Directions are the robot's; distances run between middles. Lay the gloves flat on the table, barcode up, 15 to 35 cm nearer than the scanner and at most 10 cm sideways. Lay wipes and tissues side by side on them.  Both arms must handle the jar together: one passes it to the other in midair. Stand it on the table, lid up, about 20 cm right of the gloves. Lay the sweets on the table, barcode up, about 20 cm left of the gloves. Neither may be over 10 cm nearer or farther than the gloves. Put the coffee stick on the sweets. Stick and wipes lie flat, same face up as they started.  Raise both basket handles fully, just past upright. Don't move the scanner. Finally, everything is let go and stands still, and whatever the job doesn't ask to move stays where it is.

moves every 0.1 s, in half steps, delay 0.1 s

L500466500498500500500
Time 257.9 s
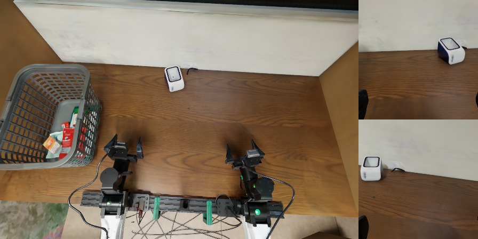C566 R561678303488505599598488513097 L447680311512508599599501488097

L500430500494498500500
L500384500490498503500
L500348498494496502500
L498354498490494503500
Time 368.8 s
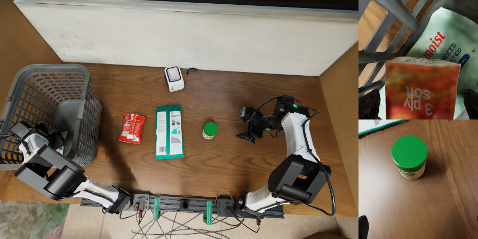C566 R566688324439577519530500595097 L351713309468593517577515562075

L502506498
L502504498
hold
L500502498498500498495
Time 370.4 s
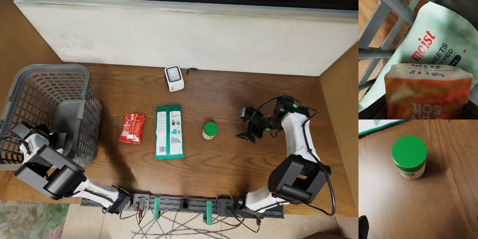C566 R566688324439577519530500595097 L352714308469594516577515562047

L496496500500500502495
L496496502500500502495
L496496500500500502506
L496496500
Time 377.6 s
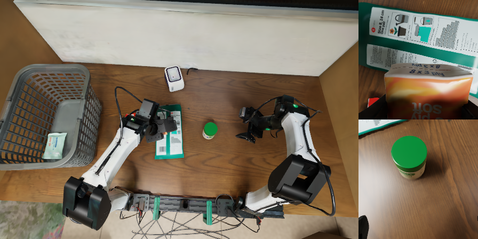C566 R566688324439577519530500595097 L479694321527593525521520404046

L550576467490534495500
L552584463488536497500
L541584459488528497500
L532574462490520495500
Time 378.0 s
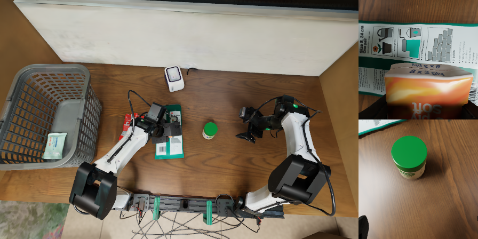C566 R566688324439577519530500595097 L486705321530593521508520402046

L524566462488514495500
L517554461486512497500
L515548461488510497500
L514542463490510495500
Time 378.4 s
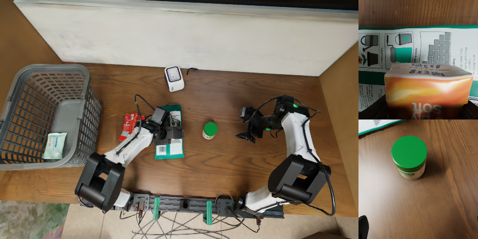C566 R566688324439577519530500595097 L488712321530593520504519402046

L509540461490510495500
L509540461488508495500
L510536463488508495500
L510536463488508495500
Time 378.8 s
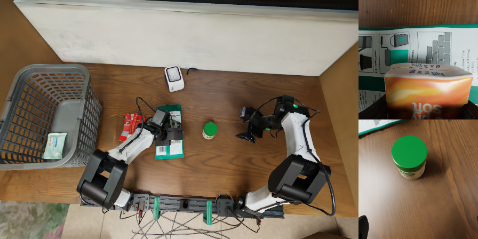C566 R566688324439577519530500595097 L488716321531593520504520402046

L507536461488508495500
L507532461490508495500
L507526461490508497500
L508520463490508497500
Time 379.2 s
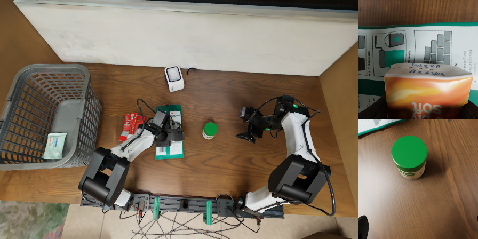C566 R566688324439577519530500595097 L488718321531593520504519402046

L510518465490508497500
L510518465490508497500
L510518465490508497500
L508514469490506497500
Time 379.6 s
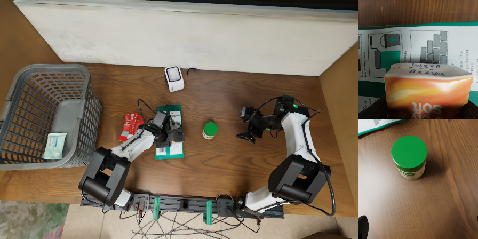C566 R566688324439577519530500595097 L488719320531593519503519402046

L505508480494504496500
L503504490
L502502494
hold
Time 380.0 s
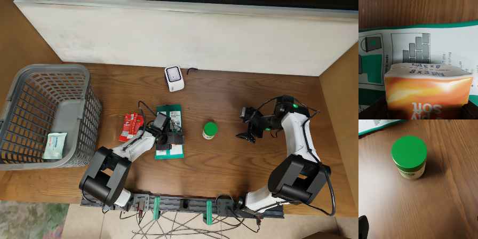C566 R566688324439577519530500595097 L489721317533593514501515401046

hold
L500498502500500500520
L500500502500500500520
L500500502500500500511
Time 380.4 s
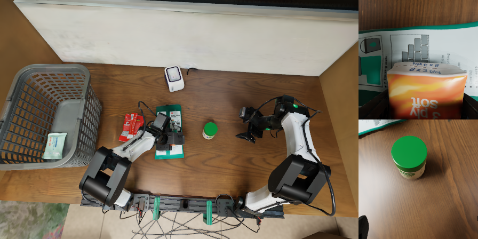C566 R566688324439577519530500595097 L490721316533593514501514401060

L498500502
L498500502
hold
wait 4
L500464500500500500523
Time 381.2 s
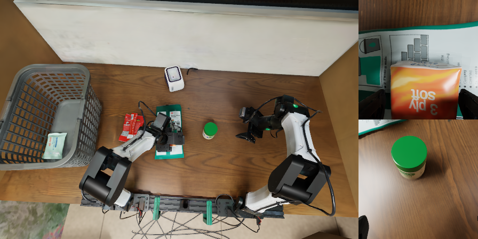C566 R566688324439577519530500595097 L490721316533593514500514401065

L500430500500500500523
L497390514506496498510
L494358532516490493500
L470348532518480495500
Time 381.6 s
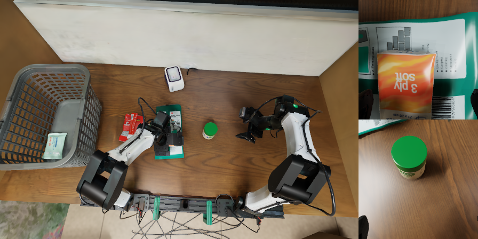C566 R566688324439577519530500595097 L487714312529595506500506400088

L444352530514470497500
L430354527512466499500
L424354529512462501500
L421354525512462503500
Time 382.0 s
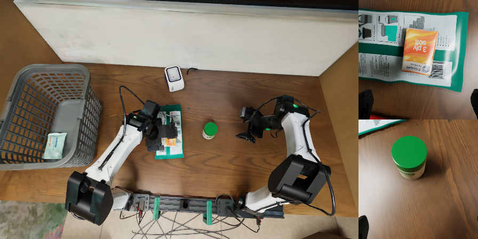C566 R566688324439577519530500595097 L478693313528596508513505401088

L417356523512462505500
L413364520511462507500
L407370518511462507500
L401384517515462509500
